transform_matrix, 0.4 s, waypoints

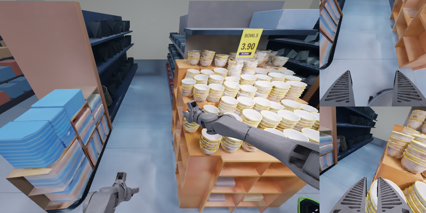R 805 -158 194, 89 15 -44, 29 -92 27, 30. L 437 220 -130, 49 -1 -87, 0 -100 2, 119. Base. Camera 56 23 723, 84 0 -55, 1 -100 0
right matrix: 0.359 0.292 0.887 0.805 0.368 -0.917 0.154 -0.158 0.858 0.271 -0.436 0.194; gripper: 0.030
left matrix: 0.871 0.002 0.492 0.437 0.010 -1.000 -0.013 0.220 0.492 0.016 -0.871 -0.130; gripper: 0.119
base: 0.000 0.000 0.000

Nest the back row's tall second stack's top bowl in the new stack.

right matrix: 0.358 0.297 0.885 0.755 0.372 -0.915 0.156 -0.148 0.856 0.274 -0.438 0.224; gripper: 0.031
left matrix: 0.870 0.002 0.493 0.437 0.010 -1.000 -0.013 0.220 0.493 0.016 -0.870 -0.130
base: 0.000 0.000 0.001
